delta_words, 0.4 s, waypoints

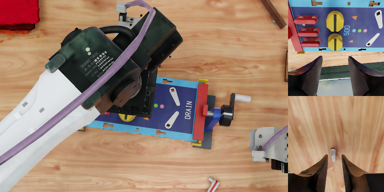R 306 695 43, -33 94 5, 7 -2 100, 26. L -36 566 126, 3 97 23, 99 0 -14, 49. Camera 755, 0 97 24, 100 0 0

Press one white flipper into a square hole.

R right 14 up 3 near 6 tipnear 1 ccw 3 tipright 4 close 1 L tipaway 0 open 1
